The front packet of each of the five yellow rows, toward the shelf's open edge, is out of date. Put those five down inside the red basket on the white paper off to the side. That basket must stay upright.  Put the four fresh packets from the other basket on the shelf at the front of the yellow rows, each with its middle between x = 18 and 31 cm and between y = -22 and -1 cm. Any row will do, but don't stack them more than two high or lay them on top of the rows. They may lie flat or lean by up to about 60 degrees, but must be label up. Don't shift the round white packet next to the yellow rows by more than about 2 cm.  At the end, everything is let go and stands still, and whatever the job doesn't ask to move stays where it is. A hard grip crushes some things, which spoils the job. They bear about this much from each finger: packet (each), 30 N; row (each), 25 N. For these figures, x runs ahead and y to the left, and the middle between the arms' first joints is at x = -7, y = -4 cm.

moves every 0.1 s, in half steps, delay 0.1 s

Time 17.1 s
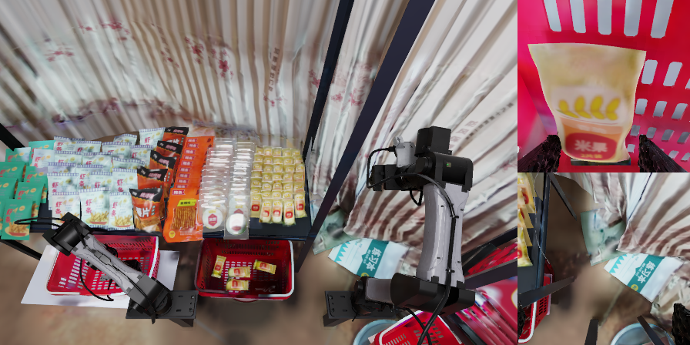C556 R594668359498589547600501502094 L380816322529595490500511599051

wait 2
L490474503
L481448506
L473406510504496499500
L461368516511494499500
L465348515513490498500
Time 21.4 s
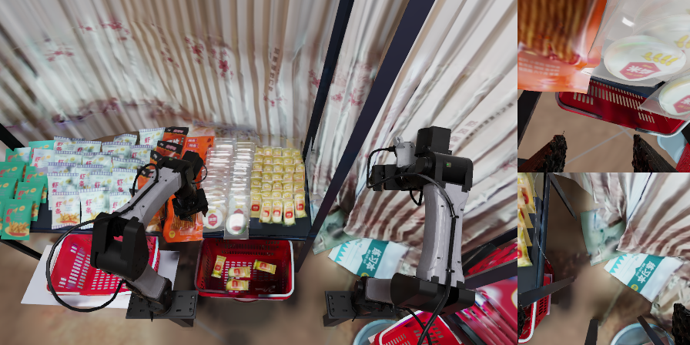C556 R594668359498589547600501502094 L456717350513599492594490533044

L599494564534526488495
L599494562534524486495
L600494560534524486500
L602494559534524486500
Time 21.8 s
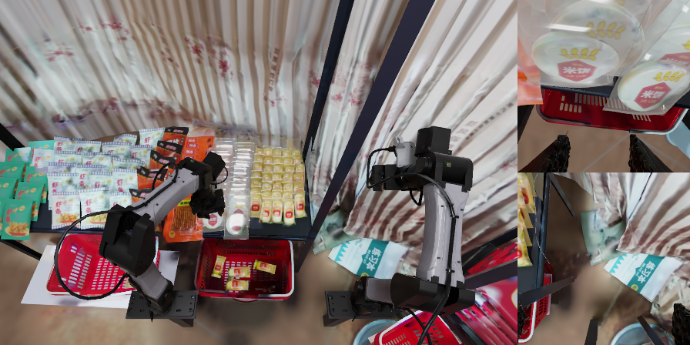C556 R594668359498589547600501502094 L470719353515599496598486516040

L605494557535524485500
L605494557537522485500
L606496556537520485500
L608498556537520485500
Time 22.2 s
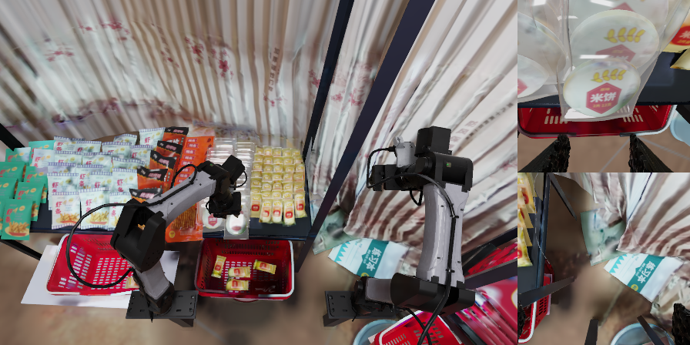C556 R594668359498589547600501502094 L484721354518598499598482501040

L606498556538518483500
L580492557534512486500
L571492556532508486500
L567492557532506486500
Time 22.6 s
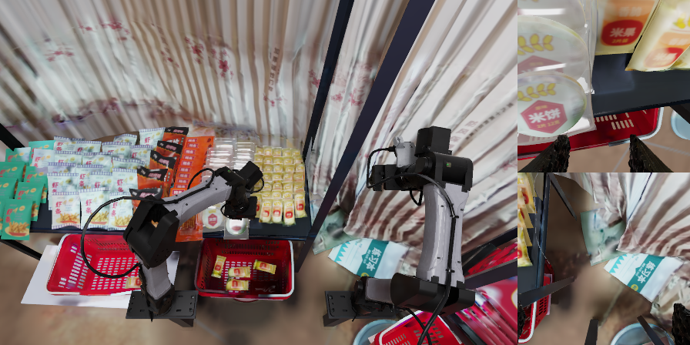C556 R594668359498589547600501502094 L495724354521598502597479491040

L566496555532506488500
L563496551530506487500
L553488550528504486500
L543488553525502488500
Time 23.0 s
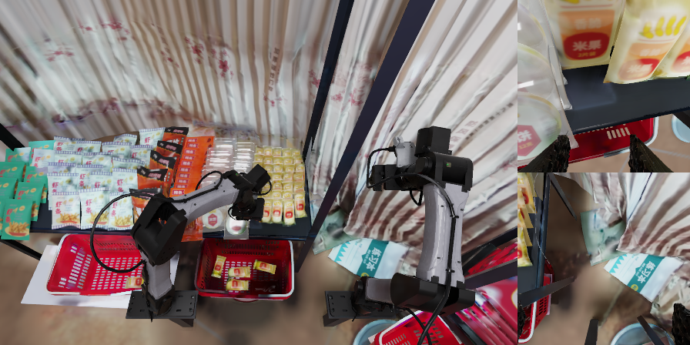C556 R594668359498589547600501502094 L501727355522597505597478486040

L537490553525500488500
L537494551525500490500
L536496548525500490500
L535498546522500491500
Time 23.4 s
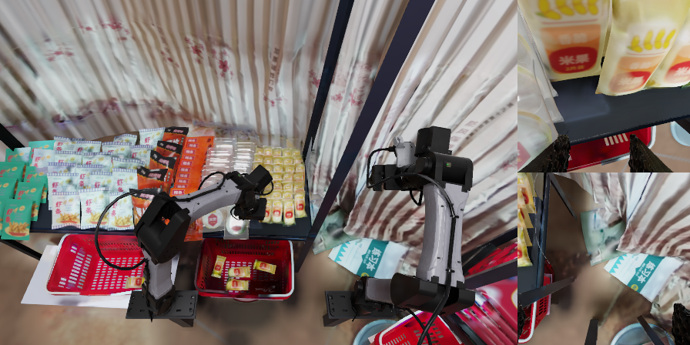C556 R594668359498589547600501502094 L502729356523597506596478485040

L533500545522500491500
L530496542522500491500
L528490541522498491500
L524486540520498490500
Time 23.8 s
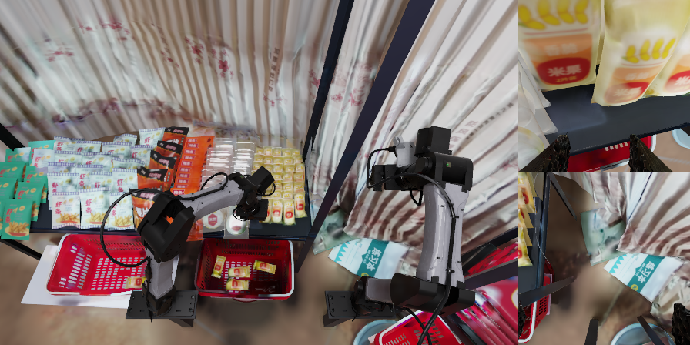C556 R594668359498589547600501502094 L504731357524597507596478485040

L523486538520498490500
L521486537520498490500
L521486537520498492500
L519488532518498491500
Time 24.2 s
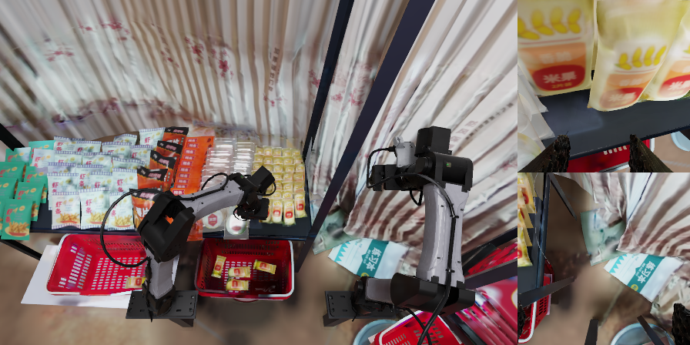C556 R594668359498589547600501502094 L505730359525596510596477484040

L515490524513498494500
L513492517508500494500
L507494509506500496500
L505496504
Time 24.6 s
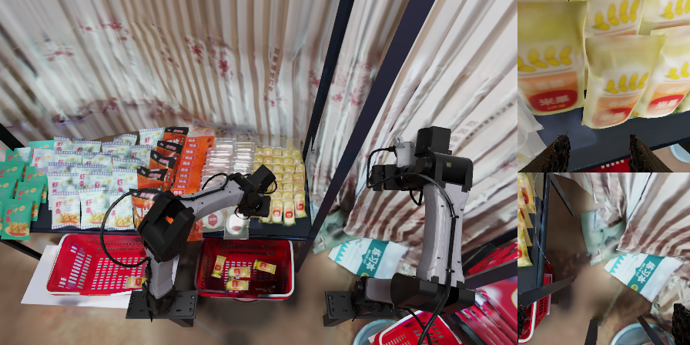C556 R594668359498589547600501502094 L506729362527595515596476483040

hold
hold
L497500497
L497500497
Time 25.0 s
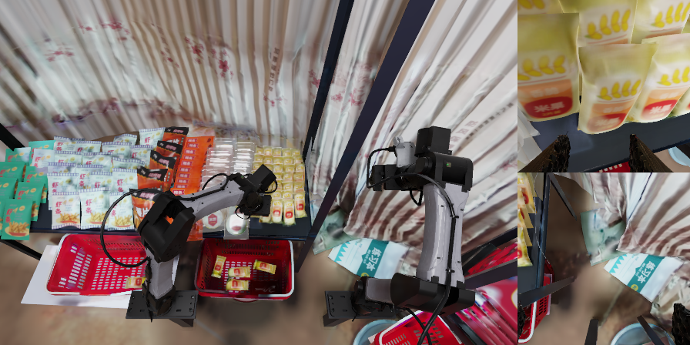C556 R594668359498589547600501502094 L507729362527595516595475483040

L497498497
L499496497
L498496499
L500494500
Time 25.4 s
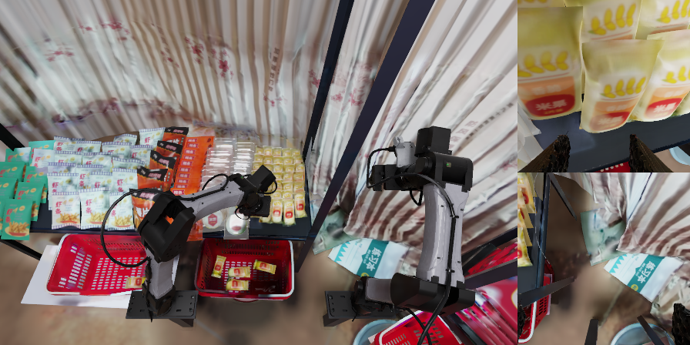C556 R594668359498589547600501502094 L507730362527595516595476483040

L500494500
L500494500
L500496500
L500496500
L500494500
L500496500
L500496500
L500496500
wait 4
L507516498
L514530496
L516534497
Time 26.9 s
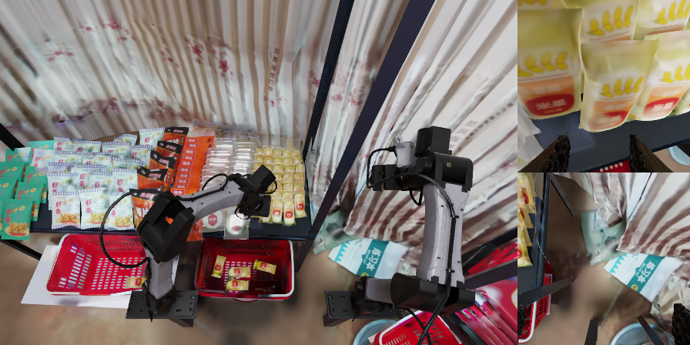C556 R594668359498589547600501502094 L507729362528595516595475483040

L517542500
L516548503
L511554504
L508554501494498504500
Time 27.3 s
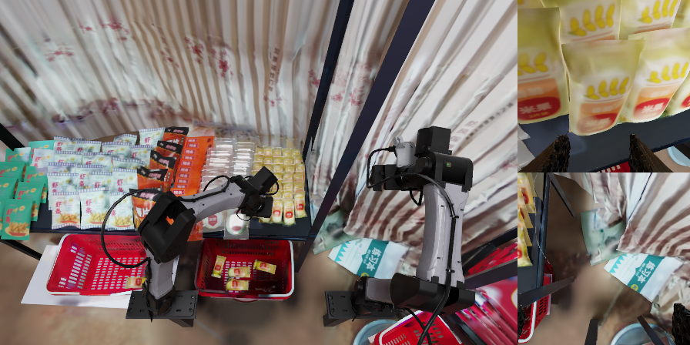C556 R594668359498589547600501502094 L509731362529594517595474481040

L506554500494496504500
L508552503497496503500
L509552503
L508556503496496505500
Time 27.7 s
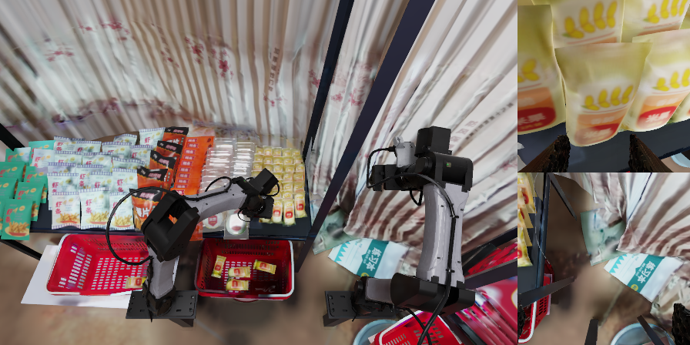C556 R594668359498589547600501502094 L510733362530594517595474481040

L506552502494496504500
L504546501494496504495
L504538501497496503495
L503536503497496503494
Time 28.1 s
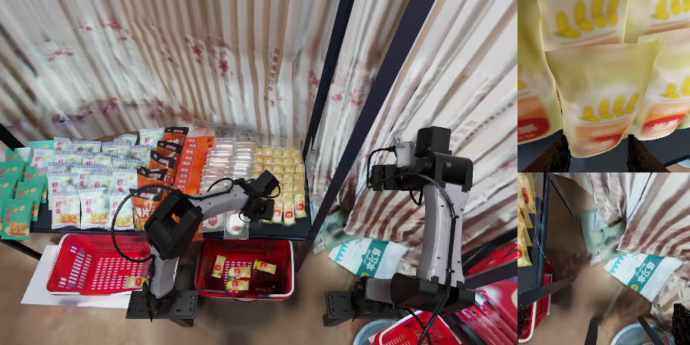C556 R594668359498589547600501502094 L510735362529594517595474481036

L502536501497496503494
L502536501497496503494
L500534500497496503494
L501532498497496503494
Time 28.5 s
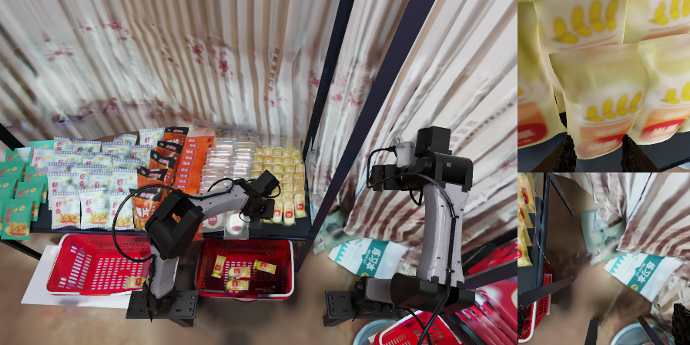C556 R594668359498589547600501502094 L511736363529594517595474481030

L501532498497496503494
L501530498497498503494
L501530498497498503495
L501530498497498503495
